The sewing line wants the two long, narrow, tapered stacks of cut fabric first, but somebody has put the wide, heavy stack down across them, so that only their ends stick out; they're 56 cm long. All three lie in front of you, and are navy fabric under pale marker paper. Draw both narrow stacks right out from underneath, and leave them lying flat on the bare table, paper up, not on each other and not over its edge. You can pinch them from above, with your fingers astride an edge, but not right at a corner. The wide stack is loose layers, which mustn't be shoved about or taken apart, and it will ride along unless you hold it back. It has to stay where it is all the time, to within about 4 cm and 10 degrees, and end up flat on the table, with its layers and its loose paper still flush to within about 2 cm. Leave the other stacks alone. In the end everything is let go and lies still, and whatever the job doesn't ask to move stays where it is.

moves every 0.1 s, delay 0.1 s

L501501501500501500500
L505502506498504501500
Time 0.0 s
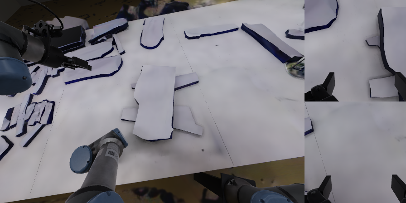C561 R626581305511587548598500478088 L409584351512588546598497480088

L510505512497508503500
L518508520495513504500
L525513526494517506500
L535518533492521507500
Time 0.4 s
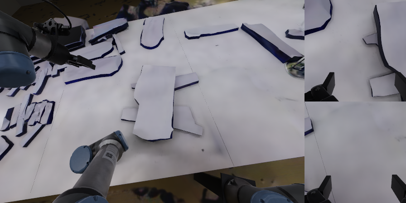C561 R626581305511587548598500478088 L414586355514590541595499470088

L546524537491525509500
L558530539491527510500
L572537539492530512500
L585544536493531513500
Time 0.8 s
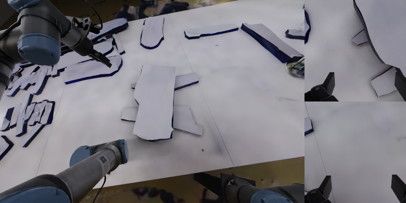C561 R626581305511587548598500478088 L431595368514596526581504442088

L597550530494532514500
L607556520494533515500
L614561509495533515500
L617565497497532515500
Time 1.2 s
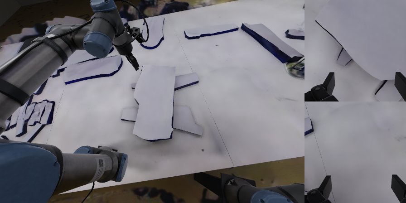C561 R626581305511587548598500478088 L466613378505599514551510414088

L615566485499531514500
L610565474500529513500
L600561466500526512500
L586555463500523511500
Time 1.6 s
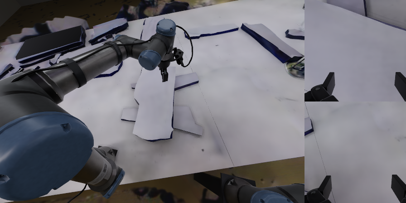C561 R626581305511587548598500478088 L506636373493599513513514402088

L569547464501519509500
L551535471501514506500
L531523481501508504500
L514510492500504502500
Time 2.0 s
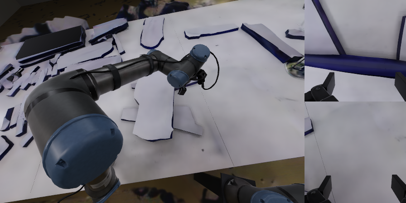C561 R626581305511587548598500478088 L530652361485598516490514402088

L503503498
hold
hold
hold
